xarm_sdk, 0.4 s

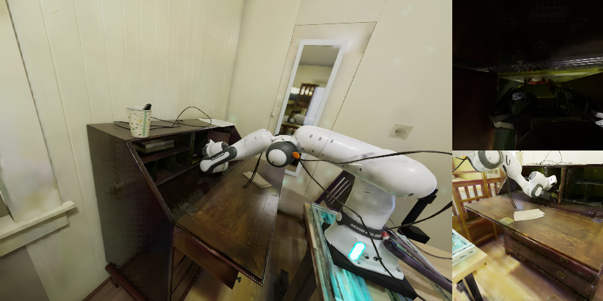R 898 -252 12, 82 -29 -50, 33 94 0, 58. Camera 354 587 435, 31 -89 -32, -91 -38 17
arm.set_servo_cartesian([898.1, -252.4, 12.2, -179.9, 59.9, 160.6])
arm.set_gripper_position(558)

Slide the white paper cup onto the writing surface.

arm.set_servo_cartesian([881.9, -251.4, 36.2, -179.8, 59.9, 160.7])
